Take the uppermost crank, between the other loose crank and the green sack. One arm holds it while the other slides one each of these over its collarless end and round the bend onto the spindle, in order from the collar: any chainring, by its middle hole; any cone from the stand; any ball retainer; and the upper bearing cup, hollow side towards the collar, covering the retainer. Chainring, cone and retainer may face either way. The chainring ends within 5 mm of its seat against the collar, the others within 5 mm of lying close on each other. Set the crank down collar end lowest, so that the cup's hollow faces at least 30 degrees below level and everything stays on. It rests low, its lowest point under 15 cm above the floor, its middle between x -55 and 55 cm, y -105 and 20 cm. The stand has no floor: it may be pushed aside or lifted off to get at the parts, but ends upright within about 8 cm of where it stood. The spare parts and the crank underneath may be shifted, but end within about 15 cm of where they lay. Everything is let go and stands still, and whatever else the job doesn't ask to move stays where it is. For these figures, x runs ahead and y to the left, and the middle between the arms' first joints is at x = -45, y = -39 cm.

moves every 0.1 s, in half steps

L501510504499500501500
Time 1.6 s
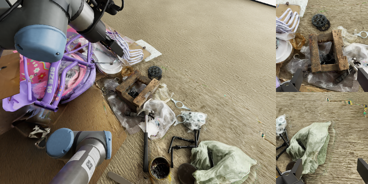C555 R602587233533588534571500430088 L473582361535586537572500431087

L502520509497500503500
L506544519493498507500
L508562527490496509500
L512588540485494510500
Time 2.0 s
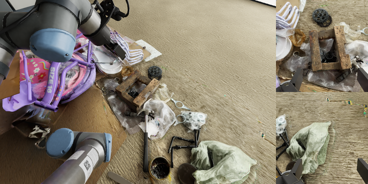C555 R602587233533588534571500430088 L474590365530589533574500432087

L513602547482494513500
L516616550481494514500
L517618552481496517500
L517620552482496516500
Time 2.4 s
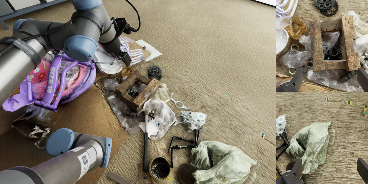C555 R602587233533588534571500430088 L477611374520595523576500435087

L515618553481494517500
L514620552479494516500
L515618553479494516500
L517614552481494514500
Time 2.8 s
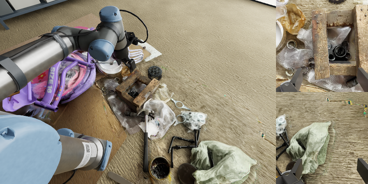C555 R602587233533588534571500430088 L480632384510599511578499438087

L517612552482494516500
L513596545485496513500
L511582539487496512500
L509554525491498508500
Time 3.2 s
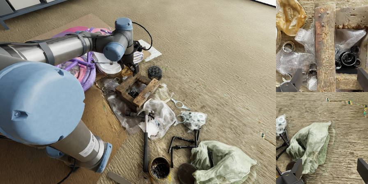C555 R602587233533588534571500430088 L482649391501600502580500440087

L508538517494498505500
L504516507
L501506504
hold
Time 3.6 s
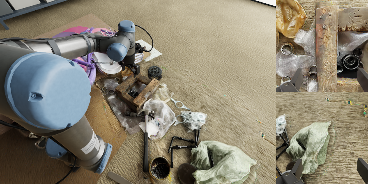C555 R602587233533588534571500430088 L482653393500600500580500441087

hold
L501510501500500500484
L501522501500500500484
L501550501500500500484
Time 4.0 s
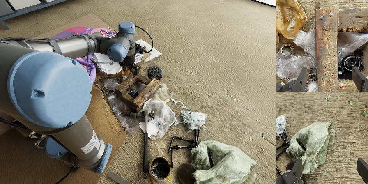C555 R602587233533588534571500430088 L483655393500600500580500441072

L501568501
L501580501
L501580501500498500500
L500566500
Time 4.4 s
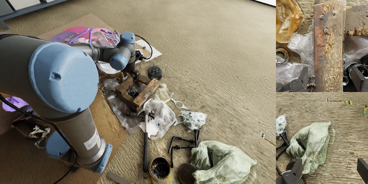C555 R602587233533588534571500430088 L483669394500600500581500441071

L500550500
L500528500
L499516499
L500506497
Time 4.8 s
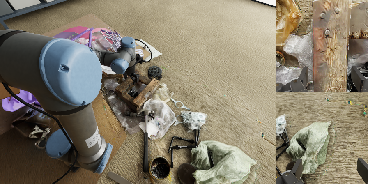C555 R602587233533588534571500430088 L483673394500600501581500441071

L500504497
L500502500499500501460
L499502499499500501460
L500502500500500500460
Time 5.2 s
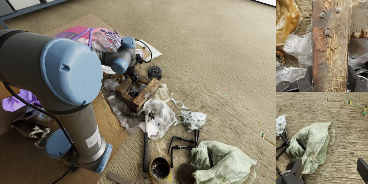C555 R602587233533588534571500430088 L483674394500600500581500441053

L501502499500500500460
L500500500500500500460
L499500499500500500460
L499500499500500500460
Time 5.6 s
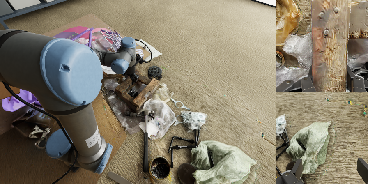C555 R602587233533588534571500430088 L483674394500600500581501441049

hold
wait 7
L500498500
L500494500
L500484500
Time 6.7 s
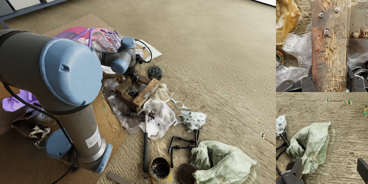C555 R602587233533588534571500430088 L483674393499600500581500441049

L501472501
L501456504
L501448504
L501440504
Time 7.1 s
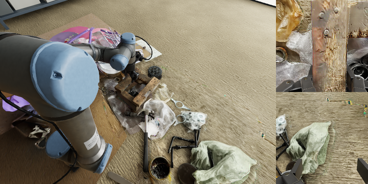C555 R602587233533588534571500430088 L483667393499600499581500441049

L501438504
L503436506
L504436504
L519444507
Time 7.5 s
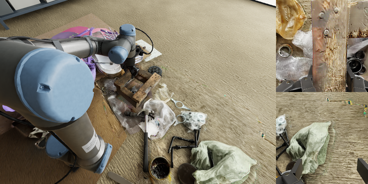C555 R602587233533588534571500430088 L483656393499600499581500441049

L536450508
L567466515
L585476518
L609490520
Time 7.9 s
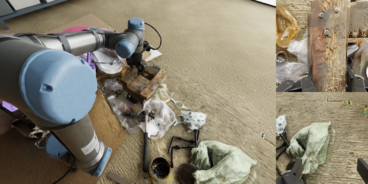C555 R602587233533588534571500430088 L495651396499600500581500441049

L621492521
L628498523
L628496523
L628498523
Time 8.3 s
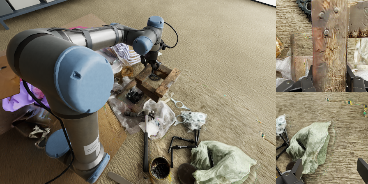C555 R602587233533588534571500430088 L518651399499600500581500441049

L629496522
L628498523
L628498523
L628498523
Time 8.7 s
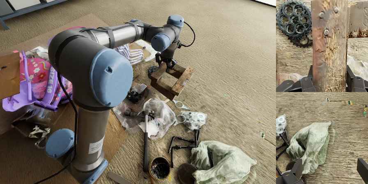C555 R602587233533588534571500430088 L541651403499600500581500441049

L629496522
L629496522
L629498522
L615506521
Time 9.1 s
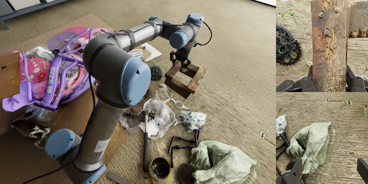C555 R602587233533588534571500430088 L564651407499600500581501441049

L602512519
L576526513
L559534509
L528550504
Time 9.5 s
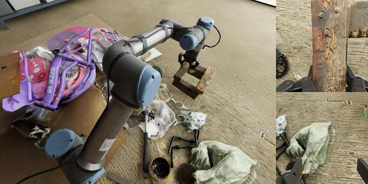C555 R602587233533588534571500430088 L577656409499600500581501441049

L515558505
L503562500
L504560502
L503550500
